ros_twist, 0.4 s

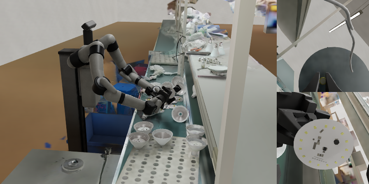R 494 -126 268, 39 92 -4, 41 -13 90, 89. L 522 -66 254, 24 -84 49, -63 25 74, 6. Camera 482 -1755 879, -9 93 -34, 100 10 0

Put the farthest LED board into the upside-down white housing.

right_twist: {linear: {x: 0.010, y: 0.055, z: -0.003}, angular: {x: -0.01, y: 0.01, z: 0.02}}
right_gripper: {position: 0.090}
left_twist: {linear: {x: 0.000, y: 0.000, z: 0.000}, angular: {x: 0.00, y: 0.00, z: 0.00}}
left_gripper: {position: 0.000}
